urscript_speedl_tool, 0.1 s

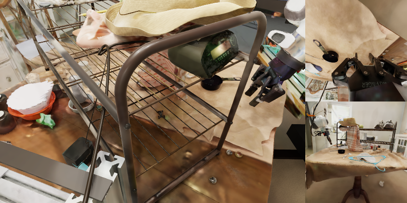R 323 401 496, -37 93 5, -10 2 -99, 45. Camera 496, 0 64 77, 100 0 0

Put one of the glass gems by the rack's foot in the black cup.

speedl(in_tool([0.042, 0.081, 0.001, 0.11, -0.19, 0.27]), a=5)
rq_move(118)
